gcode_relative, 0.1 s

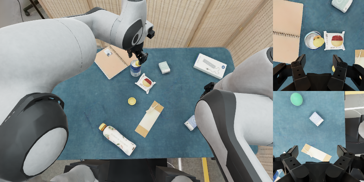R 329 -244 308, 1 -1 -100, -100 0 -1, 85. L 596 40 203, -2 -3 -100, -59 -81 3, 60. Camera 160 3 840, 38 2 -93, 10 -100 2

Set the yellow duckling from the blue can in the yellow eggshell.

T2 G91 G1 X2.0 Y-1.3 Z-2.1 A0.1 B-0.1 C0.6 S59.8
